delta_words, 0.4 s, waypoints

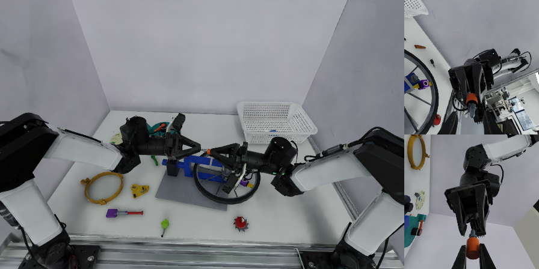R 48 434 408, -98 -9 18, 3 -96 -29, 14. L -8 428 423, 100 0 -3, -1 -86 -50, 22. Camera 666, 2 66 75, 100 -2 0

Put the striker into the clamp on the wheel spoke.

R close 14 L left 20 down 1 near 5 tipaway 0
